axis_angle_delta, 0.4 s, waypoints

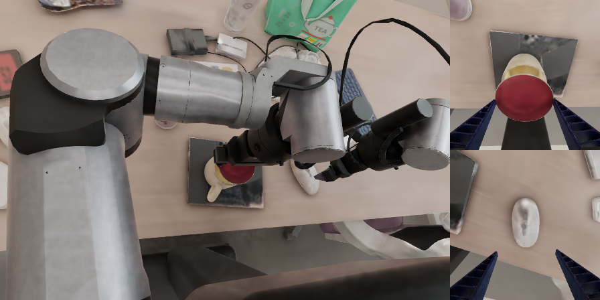R 251 -300 118, 0 0 -100, 42 -91 0, 91. L 262 -21 152, 0 0 -100, 0 -100 0, 90. Camera 154 202 702, 23 -32 -92, -7 -95 31

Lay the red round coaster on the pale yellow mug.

right position: 0.0 0.0 0.0; rotation: 0.55 0.79 -0.27 0.2; gripper: 9.2
left position: 0.4 0.1 -3.0; rotation: 0.97 -0.14 0.20 0.3; gripper: 7.2
